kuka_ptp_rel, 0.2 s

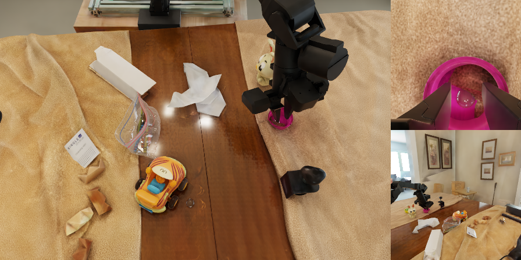R joints 38 140 126 -54 6 17, 454 332 46, 36 14 -92, 34 -94 -1, 22. Camera 769 127 586, -45 0 -89, -1 100 0

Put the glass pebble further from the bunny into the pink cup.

PTP_REL {A1 0.04, A2 -0.89, A3 0.46, A4 -0.74, A5 0.05, A6 -0.02}
GRIP(22.5)
